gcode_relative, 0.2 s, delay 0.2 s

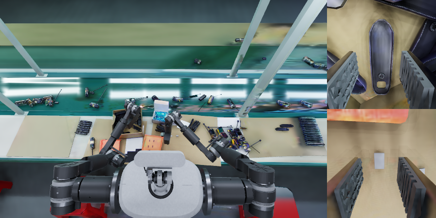R 453 -28 31, -1 0 -100, 99 -16 -1, 31. L 564 246 50, -1 -1 -100, 89 -46 0, 37. Camera -135 -21 1343, 55 2 -83, 1 -100 -1

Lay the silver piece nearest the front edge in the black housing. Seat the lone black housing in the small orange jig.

T1 G91 G1 X-0.1 Y0.4 Z-10.1 A0.0 B0.0 C0.0 S30.0
T2 G91 G1 X2.1 Y2.0 Z-15.1 A0.0 B0.0 C0.0 S36.9
